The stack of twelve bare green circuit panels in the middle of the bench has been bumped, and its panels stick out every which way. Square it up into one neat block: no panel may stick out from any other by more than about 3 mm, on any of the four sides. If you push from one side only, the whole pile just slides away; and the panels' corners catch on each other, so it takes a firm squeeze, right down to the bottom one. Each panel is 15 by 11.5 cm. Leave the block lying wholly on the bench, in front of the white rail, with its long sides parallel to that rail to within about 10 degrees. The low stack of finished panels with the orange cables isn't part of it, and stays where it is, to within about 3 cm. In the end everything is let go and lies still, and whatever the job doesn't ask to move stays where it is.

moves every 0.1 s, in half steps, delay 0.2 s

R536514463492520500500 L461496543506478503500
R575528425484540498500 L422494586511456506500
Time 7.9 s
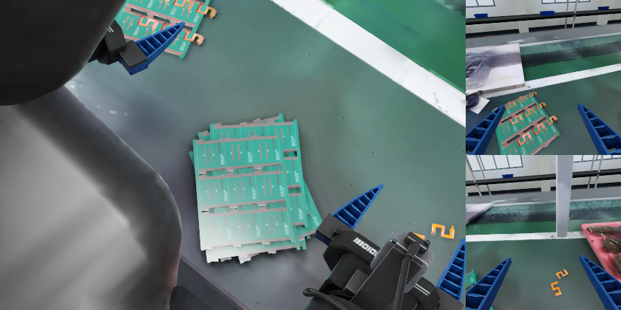C567 R551686311556526579581503442101e472639210 L475687384576527559560503420101e378641300

R542502474484520507500 L464500532485478517500e399462660
R493502507483498517500e649474419 L503504489478500512500e383458675
R451492547477476528500e691460437 L538526436454520524500e395442729
R442490555472478540494 L546534409426514524494e455450714
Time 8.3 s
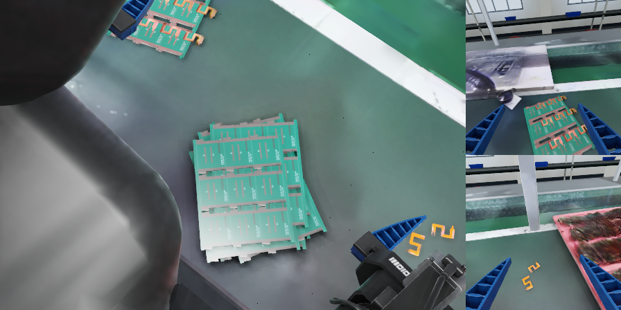C567 R560689303566538565570499429101e485637206 L467683395563528572574505433101e375639310

R440474568472478543494 L558522395408504516494e508470688
R455480554468492544491 L542518399395476512491e552508636
R481484538465504542494 L528512410389452511494e586540587
R489488535466512540489 L522504416398432509489e619570535
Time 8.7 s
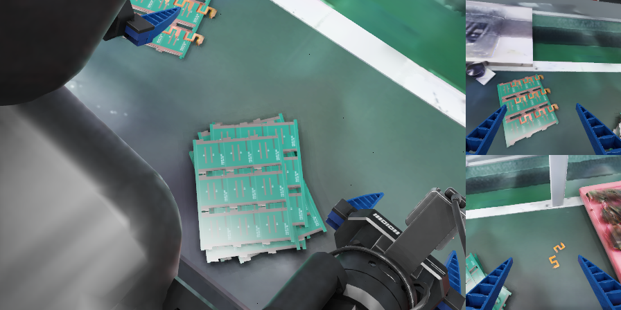C567 R548690310542572556575509434094e517634208 L473689383557564552578479441094e371636337

R495490538467516537492 L523494431415422509492e639580501
R488498542469518535487 L524498436433418508487
R488502545471518530491 L521504441446416510491
R481510543474518528484 L519514433453416512484
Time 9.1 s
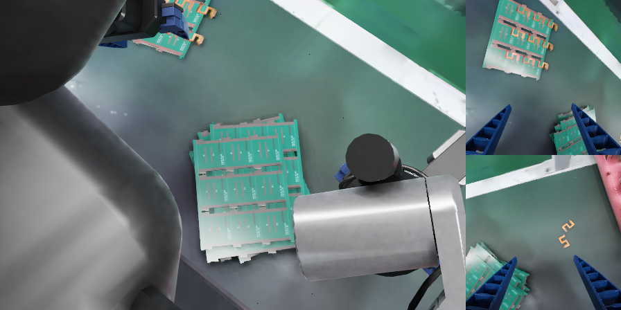C567 R545691315521593530564510423080e532637231 L476691367530592524594467510080e391646345

R481514543475520523488e524484604 L520516428462414512488e554464614
R475522543480520519490e520478591 L512526420468408516490e555454622
R476524545481518515500 L511534404470394520500e571456598
R468532544484520512500 L510542388473382521500e581470561
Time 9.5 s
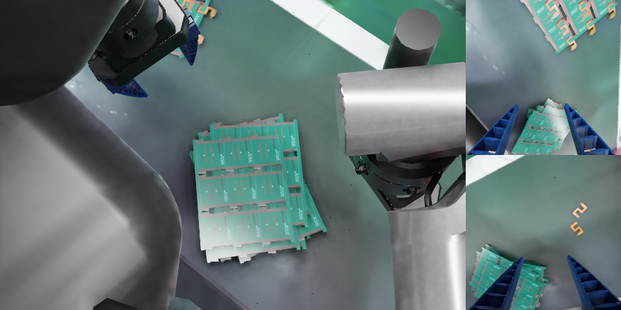C567 R540695322507599510550506413063e535637253 L480694355516598510575482563062e407648349

R465538547487520510500 L511550376477372519500e586488520
R468540544493518507500e489488558 L512556370484370515500e578508481
R471538542496518504500e493486548 L516556366488370511500e568522446
R479532531497514500500 L516550386493390507500e551524438
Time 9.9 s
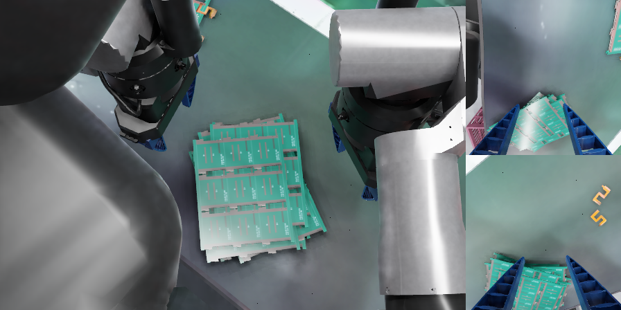C567 R533702331499600501536501407061e533636267 L482700339505600502528497596060e416646354

R481526526499510499500 L512540406496412504500e537522440
R490514512 L506522445499456501500e518512464
R496502504 L500508483499492501500
hold
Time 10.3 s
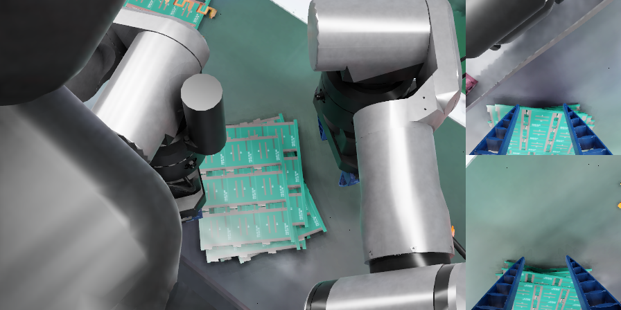C567 R530707336499600500529500404061e531635272 L484707322501600500472500596060e423649347

hold
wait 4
R491510503500504503500 L493510507500504500500
R486520505500508503500 L487520515501508499500
R490526501499506501500 L486526514e489486535
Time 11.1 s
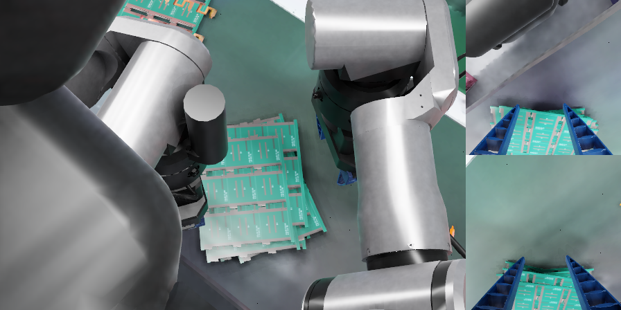C567 R530708336499600500528500404061e530635273 L484708323501600500473501596060e423649347

R496524498 L494524506e502486534
R499518496e510492499 L500514506
R500514497e514490498 L498510504
R507508496 L499508501
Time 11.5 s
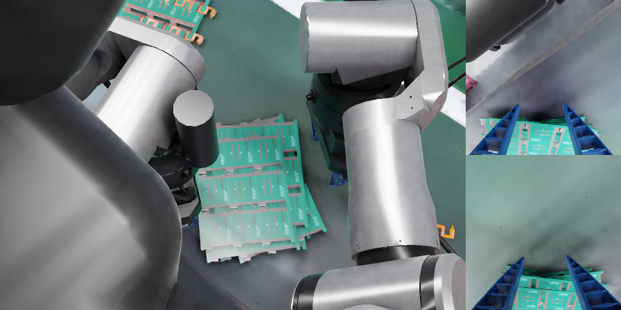C567 R528712337498600500525500403061e529635274 L483712324502600500475500597060e422647351

R503508497 L497508503e505490517
R501508499 L497508503e507488521
R501508499 L500506506
R499506499 L500504503
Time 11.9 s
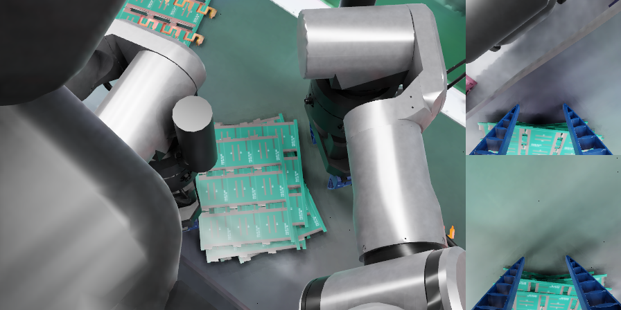C567 R529714336499600499525500403061e530634274 L482714324502600500475500597060e423647353

R499506499 L500504503
R501506499e510494499 L500504503
R500506497e511492497 L499506501
R503504497 L499506501
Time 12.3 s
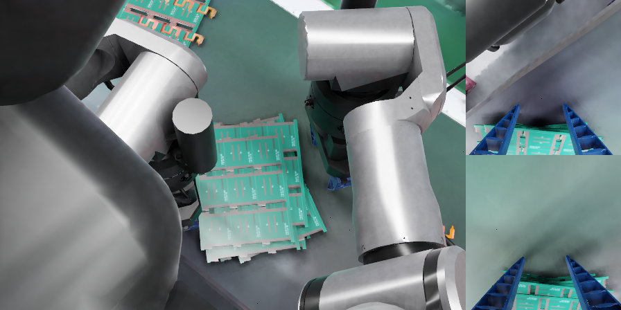C567 R528714337498600500525500403061e530634274 L482714324501600500475500597060e423646354

R503504497 L499506501
R504504496 L499504501
R504504496 L499504501
R504504496 L499506501
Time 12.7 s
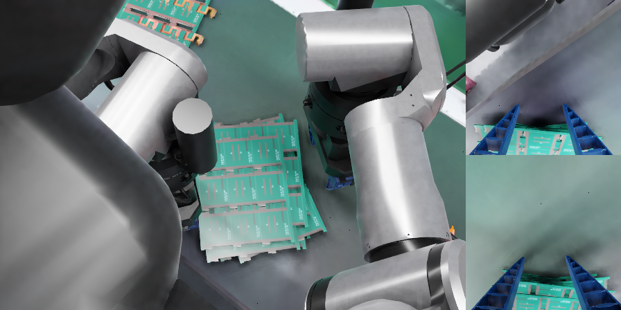C567 R528714337498600500525500403061e531634274 L482714324501600500475500597060e423646354

R503504497 L499506501
R503504497 L499504501
R504504496 L499504501
R502502496 L501502501
R500500494 L503498503
R493500493 L508498503
R487500493 L514498506
R485502493 L517498506
R485502493 L517500506
R483502494 L518500505e520488512
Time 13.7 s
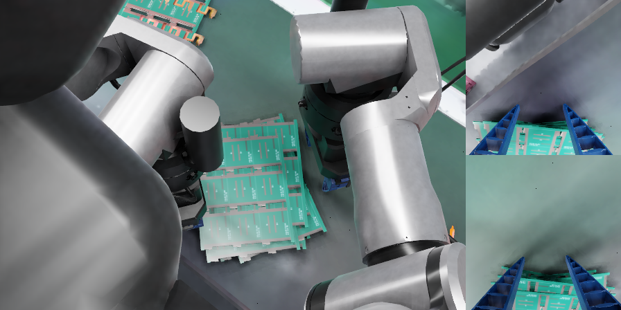C567 R526714336499600499525500403061e531634274 L485714325501600500475500597060e425646354

R483502494 L517498506e521488516
R483502497 L510498507
R486502497500496500500e507496499 L503500503500498500500
R484502498501494501500e508494500 L501502499500494500504
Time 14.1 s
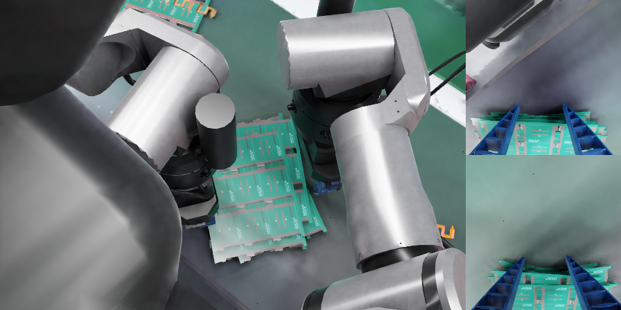C567 R524714335499600499525500403061e530635273 L488714325501600500475500597060e428644355

R487500498500492500500 L501502499500492500500
R484500498499492501506 L503500497501492499505
R480500500499490501506 L503500497503492500500
R479500501500488503506 L503500497501490499500
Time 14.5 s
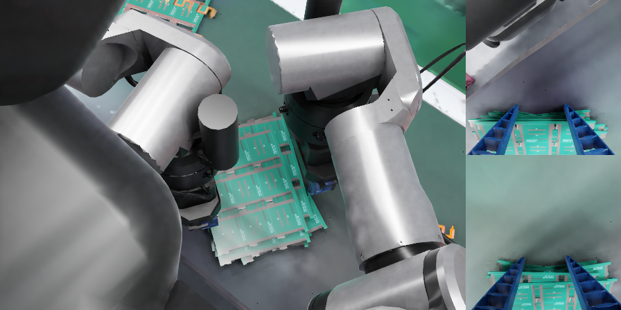C567 R522714335500600500529500404062e531634273 L488714325501600500471500596065e429645354

R476500501500488503500 L506500497501488499500
R474500502500486503500 L507500496501486499500
R474500502498484504500 L509500497501486499500
R476502504498482504505 L510498499501484499506
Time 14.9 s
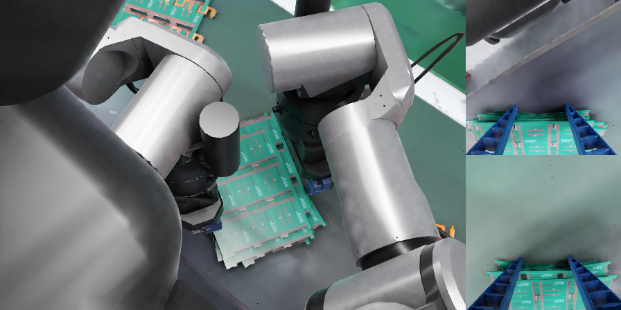C567 R520714336500600500536500407068e530634274 L488714323501600501463500593066e429646352

R479504504498482504500 L513498499501482499506
R480504502497480503500e504488516 L513498496503480497500e497516465
R482502501497478503500e504488516 L510498493503478497500e491520456
R483502500497478503500 L509500489500478497500
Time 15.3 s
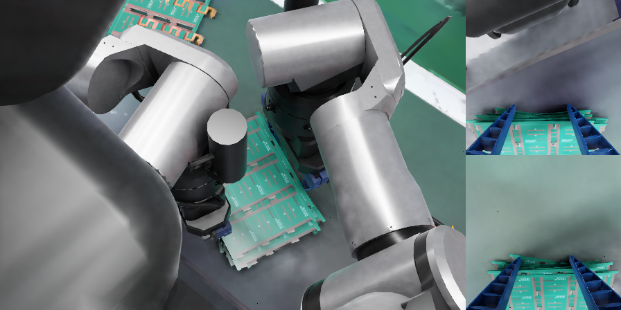C567 R517714338500600500548500412072e530633276 L489714322501600501452499588072e430647348

R484504498497480503500 L509500492499478499500
R483504500499478501500 L507500493500478500500
R484504501499478501500 L507498493503478500500e497514450
R483504500499478501500 L507500493503478500500e494516442
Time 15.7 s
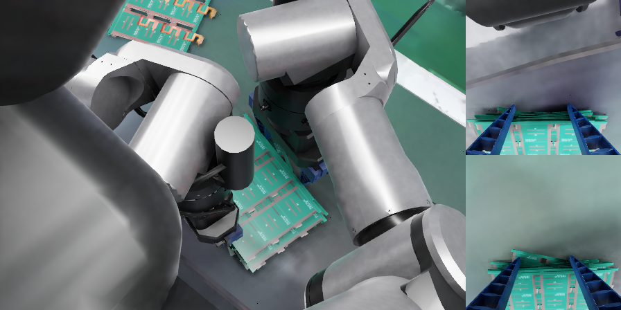C567 R515714339500600499561499421072e530631279 L490714319501600500439500579072e429650341

R482502498497480503500 L506500489500476500500
R484502498497482503500 L504500493500482500500
R487504498499486501500 L506500497501486499500
R487504493497494506500 L503502503504494496500e485508461
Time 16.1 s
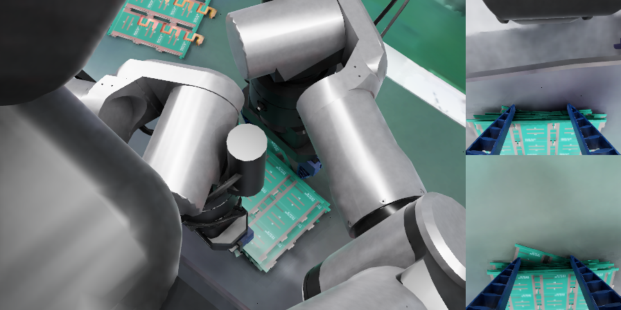C567 R513714339500600498572499431072e530630280 L492714317501600501428500570072e429652332

R488504487493502510500 L501502507507500493500e477508467
R485504484488504514506 L501502510510500490506
R485506484486502514506 L504502513512500489506
R485506487490502510500e498490513 L504502513509500492500
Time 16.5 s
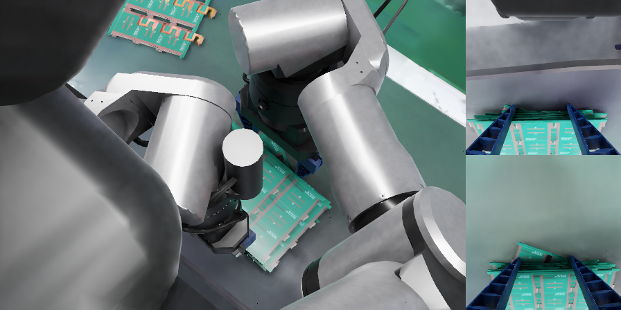C567 R513714339496600496573500432074e529630282 L492714316505600505427500568074e426653327

R489506488496502504500e503494506 L505500511506500497500e492502486
R489506488 L505500511e496502484
R489506488 L504502510
R489506488 L503502511
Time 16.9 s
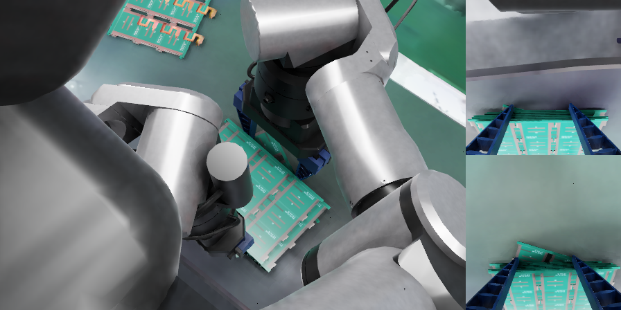C567 R512714339493600493572500431078e529628284 L492714317507599507428500569077e425654326

R489506488 L503502511
R489506488 L503502511
R489506488 L504500510
R499500496500500500500 L497498503499500501500
R510494504503500497500 L490496496496500504500
R524494513506500494470 L493494490494500506471
R540494522507500493470 L500492486493500507471
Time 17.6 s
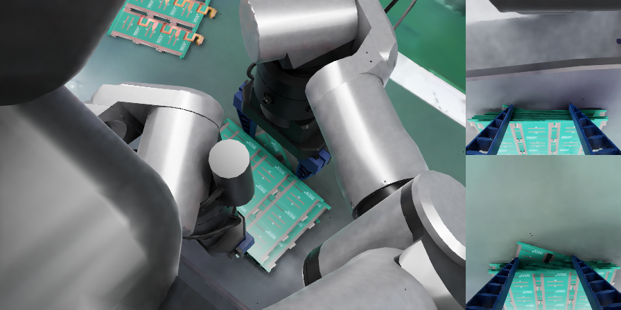C567 R512714339494600494572500431078e530628284 L491714317506600506428500569078e425653326

R536498521506500494474 L507496493494500506475
R534502518504502493489 L508500500496500504489
R518506510503500497495 L504504502500500503495
R506508503 L503506503
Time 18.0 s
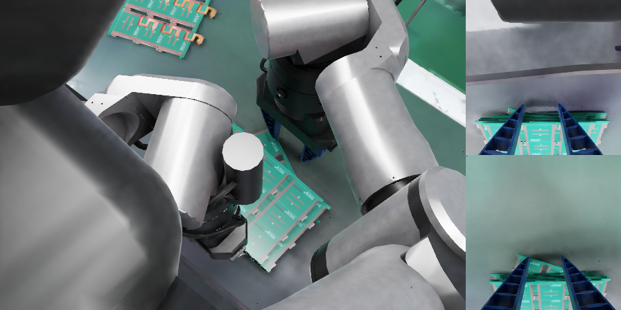C567 R519713343498600498572500431042e531627284 L492713314502600501428500569042e428653328

R500508500 L501508501
R499508499 L501506501
R497506497
R497504497
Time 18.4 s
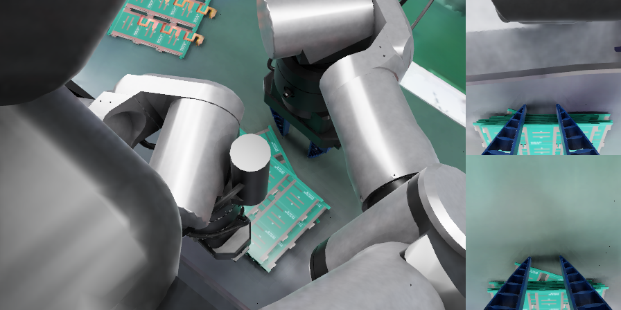C567 R520714344499600499573500431041e530627284 L492714314501600501428500569041e429653328

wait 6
R494502494
R490500490499500499500 L499500501
R489500486 L500500503
R490502487
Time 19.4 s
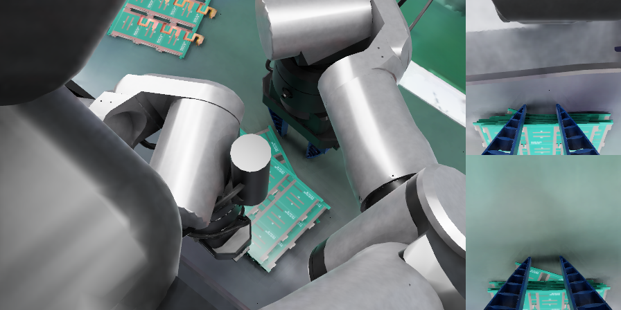C567 R519714343499600499573500431041e530627284 L492714314501600502428500569041e429653328

R489504488499500501505 L498502504501500501505
R488504490499500501505 L498500507501500501505
R486502494499500501510 L496500510501500501510
R486502494499500501508 L494500511503498500508
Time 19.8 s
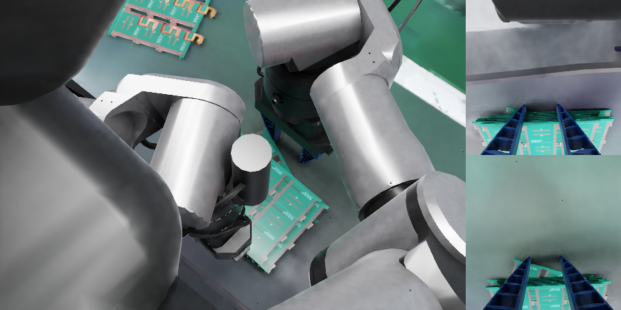C567 R517714342499600498572499431045e530628283 L492714314501600502428500569045e429652329

R483502494499500501512 L494500511501498499512
R482502495499500501508 L493500510501500499508e486504486
R482504495499500501511 L493502510500500500511e486504483
R482504495499498501508 L493502507500498500508
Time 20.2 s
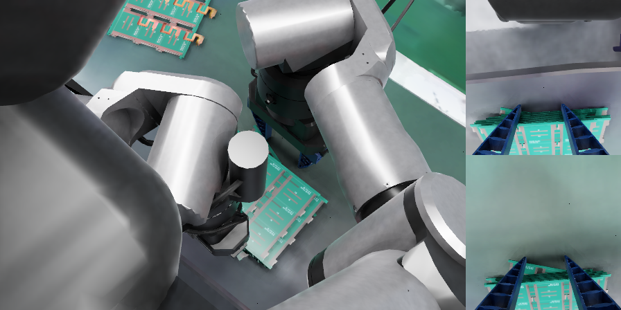C567 R515714342499600498572499431059e530628283 L491714316501600502428499570059e428653329

R480502494499498501511e503494503 L493500507501498501511
R480502494499500501508e504494504 L491500508501500501508
R485502493499498501510 L493500510501500499510
R485502493497500503507 L493502510503498497507e483504488
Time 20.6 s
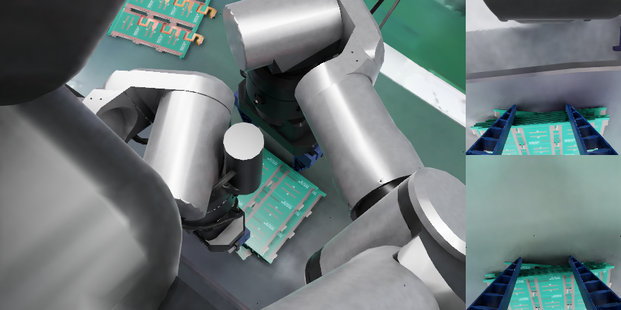C567 R512714341499600498572499431072e530628284 L490714317501600502428499569072e426653327

R483502491494500506508 L497500508504498496508e483504483
R482502490494500508505 L497500508506498494505
R482502490493500510506 L500500511509500492506
R480502488488500511500 L501498513510500490500
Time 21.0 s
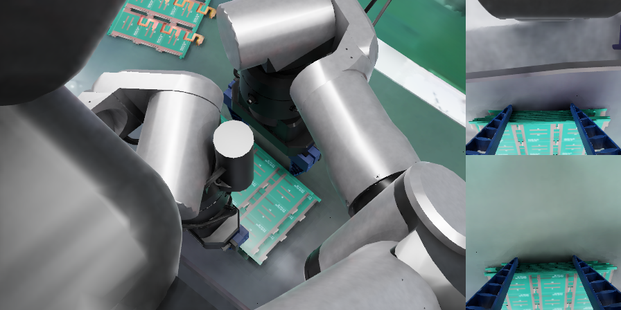C567 R510714341497600496573499431082e529627285 L489714318503600504428500569082e423654325

R482502490491500508500 L503498511507498493500e486502486
R485502493497500506500 L503500511e495502486
R486502491 L504500510
R486504491 L504500510
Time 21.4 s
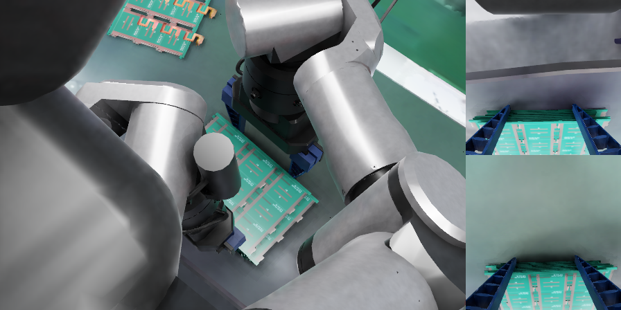C567 R510714340494600493572499431085e528627286 L489714318507599508428500569086e421654324

R486504491 L504500510
R486504491 L504500510
R486504491 L504500510
R486504491 L504500510
R500500500500500500500 L497498500499500501500
R512496510506500497500 L489496491494500506500
R518480513509504495500 L485480490491504508500
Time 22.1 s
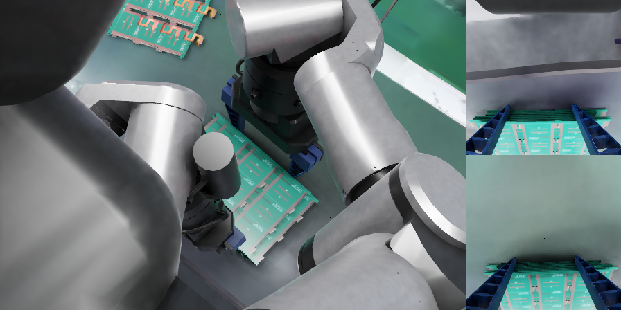C567 R509714340494600493572499431086e529627286 L489714318507599507428500569086e421654324

R522466512507508493500 L488464490493506507500
R531464498506530494500 L487468510494528497500e489498546
R526478495504526496500 L487478510496526504500
R530484485502532496500 L484478526503534509500
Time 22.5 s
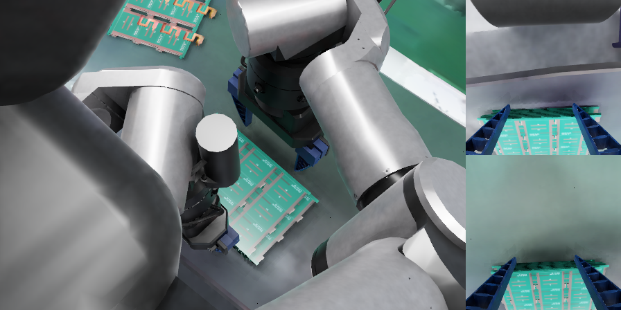C567 R513709342498600498564500423086e532626283 L486709316504600500435503576086e422653329

R535486464501564499500 L482478553507572502500
R550492442501588499500 L466488554503588500500
R539500425499592501500 L464496564501590499500
R527502419500590503500 L469498571501590499500
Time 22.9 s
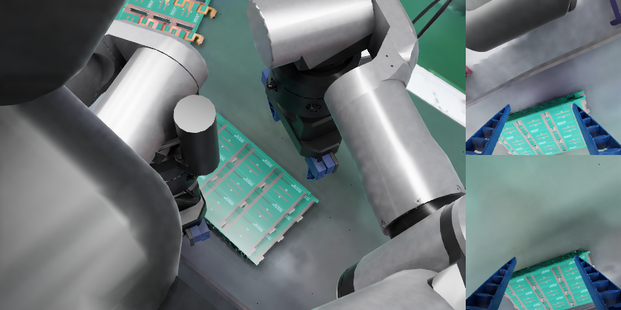C567 R521706336500600500526500403086e537628274 L480706323501600500474500597086e423646352

R512504414501586501500 L482500580503586500500
R501506411500584500500 L494500580503584500500e491428583
R488506423499572501500 L508500575501570499500e501436565
R482504434500560503500 L514500570503560500500
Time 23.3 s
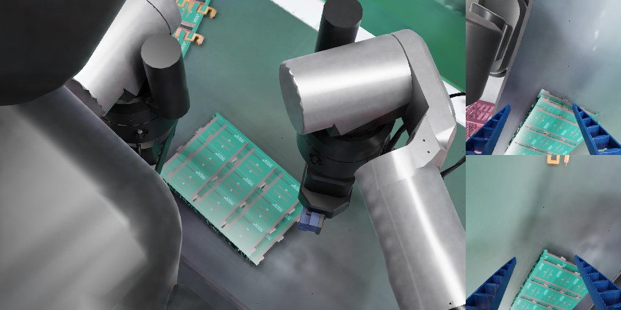C567 R524706319500600501461501408086e539633257 L476707337501600498540501592086e418636369

R481504454500542503500e500504453 L517500547503542500500
R485504464499530501500e506496469 L515500533503528500500
R493502481500514500500 L507502516500514500500
R497502491 L500500508
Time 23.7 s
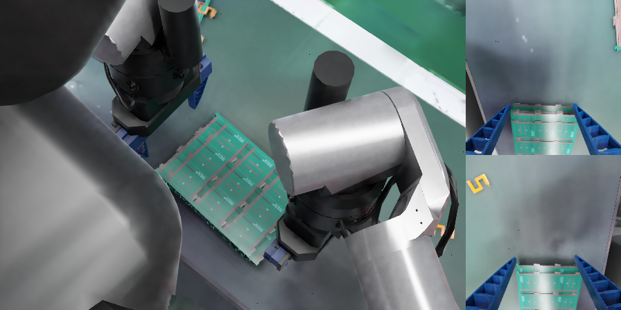C567 R521707310499600501432500427086e538636247 L479707347501600499568500573086e419628377

hold
hold
hold
hold
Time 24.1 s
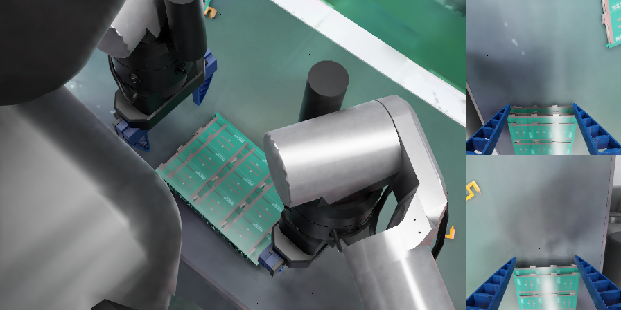C567 R520707309499600501431500428086e538636245 L479707348501600499569500572086e419627377

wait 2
R499514501 L504514496
R496528504 L509528492
R493534501 L507532490
R494530500 L503530494
R497522500e504496507 L501524499
R497514500e508494509 L500516500
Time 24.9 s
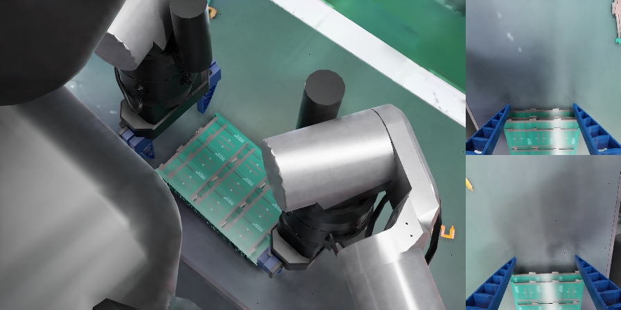C567 R520712309499600501431500428086e537636246 L481712347501600499569500572086e420629375

R496506507 L501510499
R487504512 L500506497
R481500518 L500504497
R481500518
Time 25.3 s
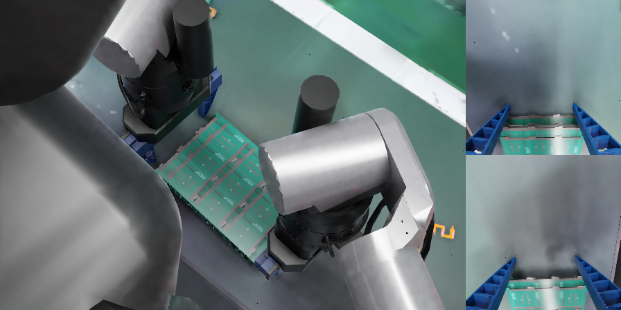C567 R519714311499600501431500428086e537636247 L481714347500600499569500572086e421630375

R481500518
R481500518
R481500518
R481500518e502496526
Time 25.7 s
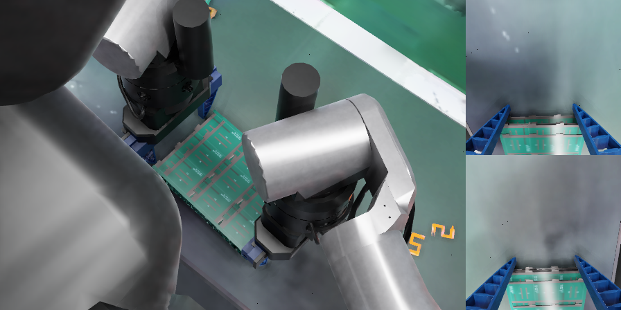C567 R515714314499600501431500428086e535637251 L481714347501600499569500572086e421630375

R480500519e502494526
R480500519
R481500518503498503500 L500502500497500497500
R478500518507498507500 L501502499494500494500
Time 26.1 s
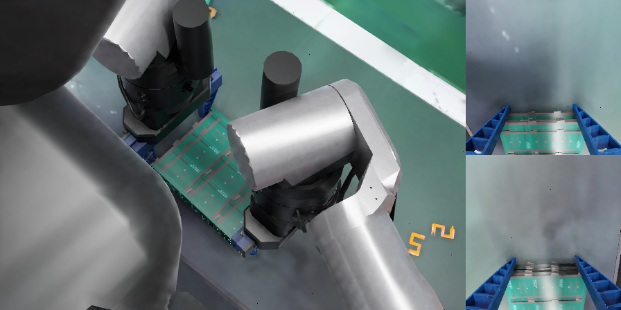C567 R513714316500600500431500428086e535637254 L481714347501600500569500572086e420630375

R480500516508498509500 L503500494493500493500
R483498511507500510500 L504500493493500493500
R500500500500500500500 L500500500500500500500
R500500500500500500500 L500500500500500500500
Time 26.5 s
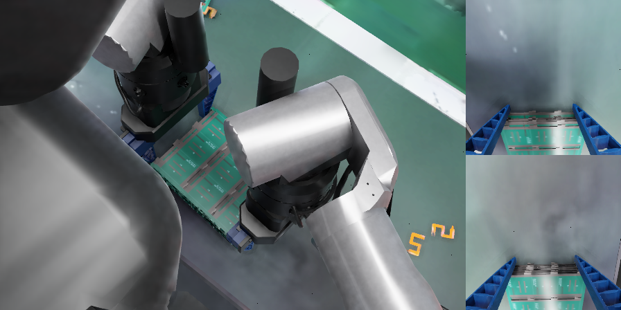C567 R511714319497600504431500427086e535637255 L481714347505600496569500572086e418630375

R496500504
R496500504
hold
hold
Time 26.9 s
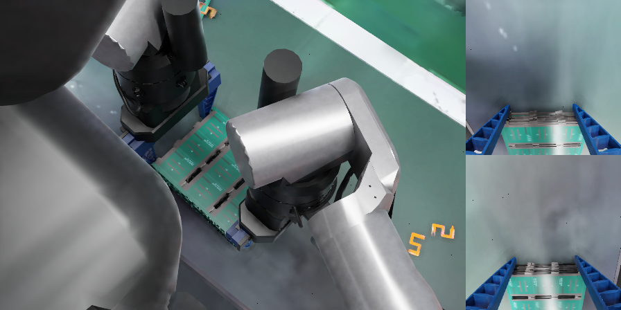C567 R511714319497600504431501427086e535637254 L481714346505600496569500572086e418629375

R494498503500500503500 L504500499
R489498505503500506500 L507500496499500499500
R488498508504500507500 L509498495496500496500
R488498508507500507500 L510498490493500493500
R487498510507500507500 L510498488493500493500
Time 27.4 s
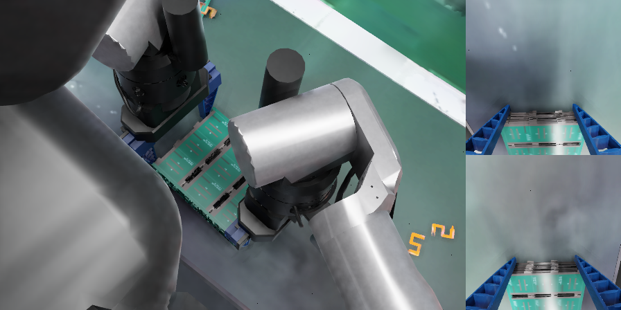C567 R510714319495600505431500427086e535637254 L482714347505600495569500572086e417629375

R484498510506500506500 L513496485494502494500
R484496510 L513496485494502494500
R484496510 L512496486496500496500
R494498503501500501500 L504498493499500499500
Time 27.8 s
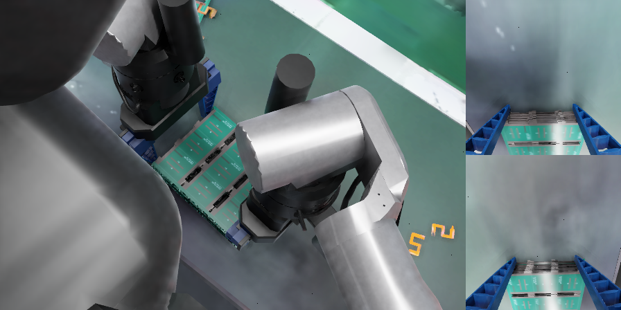C567 R510714319493600507431500428086e535637253 L482714347507600494569500572087e416629375

R502500496500500500500 L499498501500500500500
R507496490496500498500 L493494507501500501500
R513492485494500497500 L486490514504500504500
R519472485 L481472518
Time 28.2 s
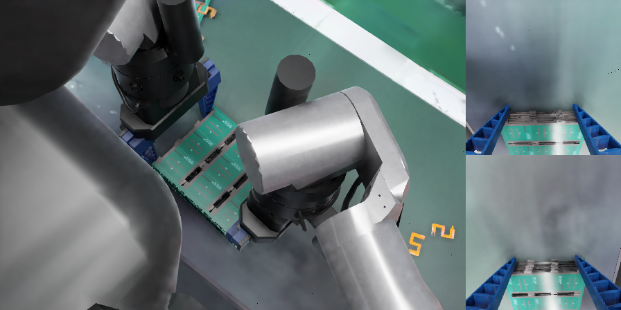C567 R511714318493600506431499428086e536637252 L481714347507600493569500572087e415628376

R520454481 L481454518
R522448485501500499515 L485448519500500500515
R519450488501500499515 L487448518500500500515
R511462495500500500509 L493462513501500499508
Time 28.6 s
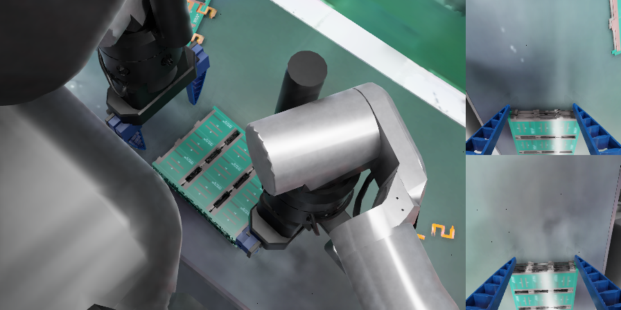C567 R514707314494600504431499427092e539634250 L477706350505600495569501572093e413625379

R507474499 L497476508e491496503
R504488502e517482503 L499488501e496504498
R503496500e514486503
hold
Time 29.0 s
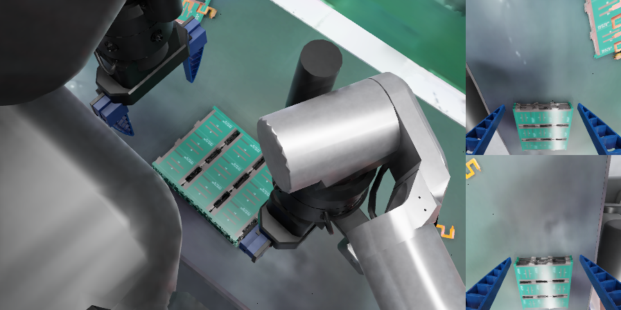C567 R515701314494600504431499428101e541632249 L476701352506600495569500572101e411622381

hold
hold
hold
R493520510499502496488 L509522492501500504488
R484540518496502493488 L517542486504500507488
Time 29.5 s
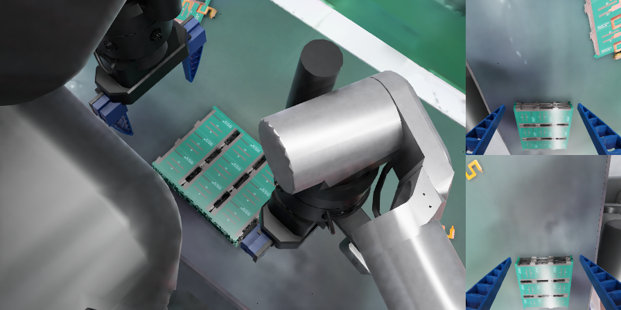C567 R516701313494600504431499427101e542631250 L476701352506600495569500572101e412623380

R477548519494500494489 L519548485507500507490
R483546517494500494495 L517544486506500506500
R488538511 L512536489
R491530505e497500514 L507528496
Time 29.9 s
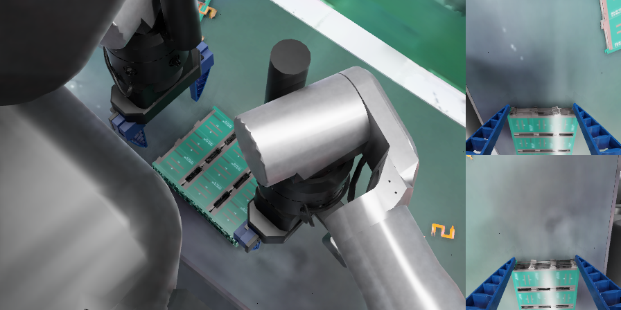C567 R513710317499600501431501428086e539634255 L479709349501600498569501572086e417628377

R497518503e503496509 L504520499
R500512500 L501514499
R500506503 L503508497
R496504504 L504504496
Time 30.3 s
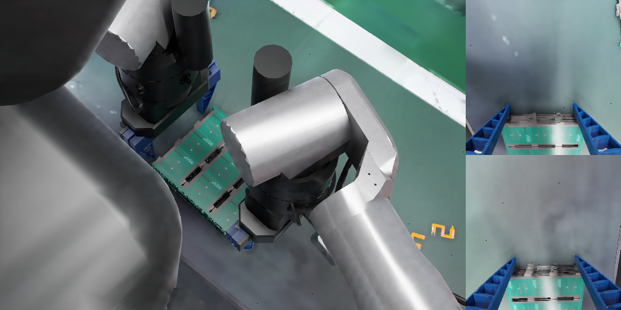C567 R512714318500600501430500428086e537635257 L481713348501600499569501572086e420630375

R494502506 L504502496
R494502506 L504502499
R496502507501500501500 L506500497
R496502507503498503500 L506500497499500496500
